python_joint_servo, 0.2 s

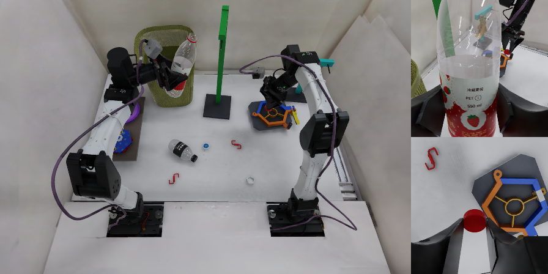R joints 5 117 121 -83 -27 -60, 401 -220 186, 11 46 -88, 93 -37 -8, 30. L joints -6 84 77 10 58 -4, 394 122 377, 44 -90 2, -90 -44 5, 54. Camera -190 44 943, 50 -1 -87, -1 -100 0
right.servo_j([0.081, 2.041, 2.104, -1.450, -0.471, -1.047])
right.gripper.move(0.030)
left.servo_j([-0.101, 1.468, 1.341, 0.169, 1.021, -0.073])
left.gripper.move(0.054)

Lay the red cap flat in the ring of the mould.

right.servo_j([0.071, 2.131, 2.146, -1.425, -0.371, -1.102])
right.gripper.move(0.017)
left.servo_j([-0.076, 1.498, 1.405, 0.165, 0.961, -0.117])
left.gripper.move(0.014)
